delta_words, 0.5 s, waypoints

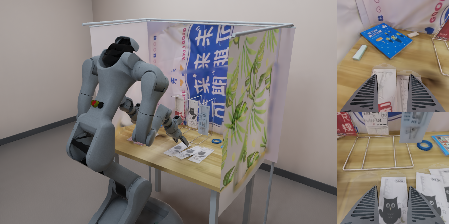R 94 886 1816, 39 78 48, 78 0 -63, 80. L -168 867 2027, 32 75 58, 91 -6 -42, 82. Camera 915, 0 34 94, 100 0 0

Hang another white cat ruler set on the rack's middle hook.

R right 4 up 1 away 1 tipright 1 close 1 L down 10 away 2 tipnear 2 tipleft 1 close 1
